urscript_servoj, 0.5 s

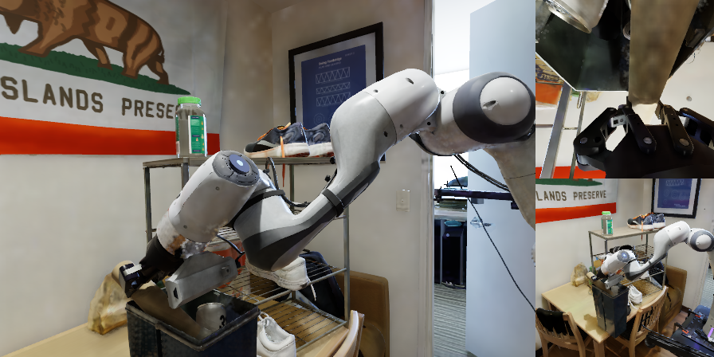R joints 18 24 17 -99 -68 149 82, 685 396 377, 74 2 -67, -3 100 0, 40. Camera 138 710 606, 60 -80 -4, -80 -60 -2
servoj([0.3112, 0.4142, 0.3024, -1.7264, -1.1933, 2.6064, 1.4243])
rq_move(139)

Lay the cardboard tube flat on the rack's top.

servoj([0.2924, 0.4650, 0.3223, -1.5684, -1.0466, 2.5510, 1.2326])
rq_move(255)
